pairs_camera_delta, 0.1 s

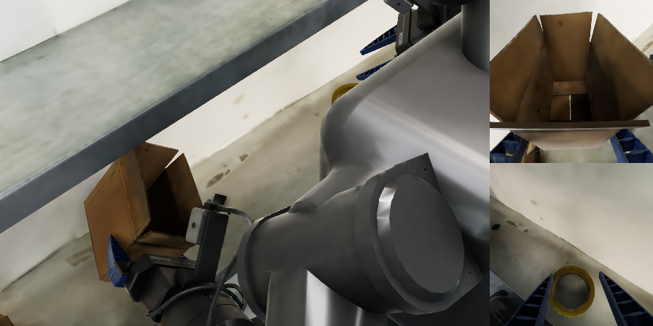R 209 -173 1004, -73 29 61, 21 -76 61, 62. L -140 114 789, -52 -43 74, 74 21 64, 82. Camera 788, 0 -64 -77

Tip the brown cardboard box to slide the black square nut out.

R: position x=-2 y=+7 z=-4 rotation rx=-0.3 ry=-1.0 rz=-1.8 grip=-6 | L: position x=-5 y=+10 z=+5 rotation rx=+2.2 ry=+7.0 rz=-5.1 grip=-7
